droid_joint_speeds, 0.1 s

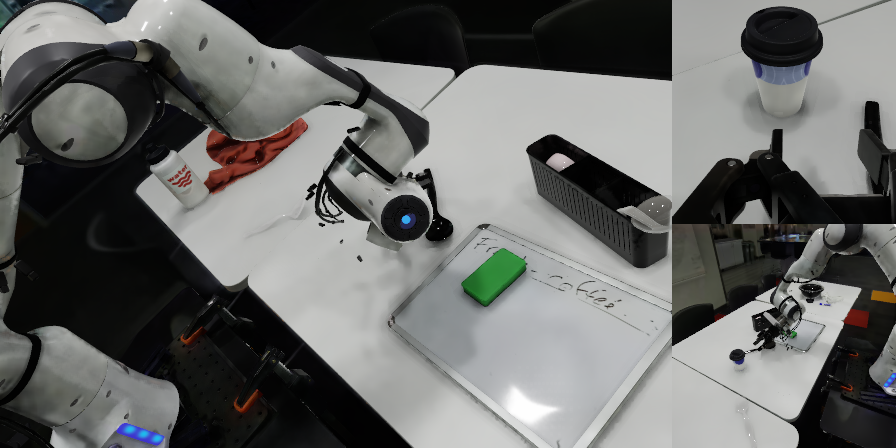R joints -26 51 12 -108 90 134 24, 638 6 82, 49 70 -51, 82 -58 -1, 58. Camera 211 -624 681, 30 72 -63, 66 -63 -41

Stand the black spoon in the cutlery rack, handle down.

[-0.09, -0.10, -0.18, -0.04, 0.02, 0.15, 0.11, 0.35]
